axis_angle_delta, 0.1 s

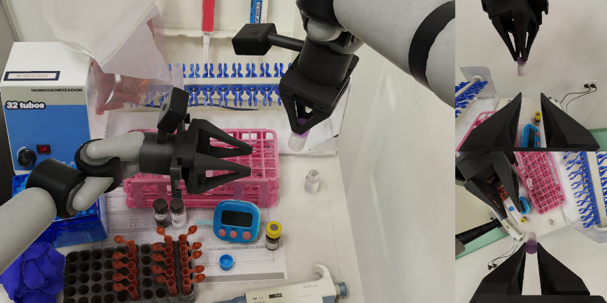R 506 -130 235, -1 15 -99, 86 -51 -9, 19. L 491 -54 178, -14 -99 -3, -99 14 0, 34. Camera 13 -6 786, 63 -4 -78, -6 -100 0

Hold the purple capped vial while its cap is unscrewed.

right position: -0.7 1.6 1.5; rotation: 0.01 0.12 -0.99 4.1; gripper: 0.8
left position: 0.8 -0.1 1.9; rotation: -0.97 0.18 0.16 12.2; gripper: 3.5
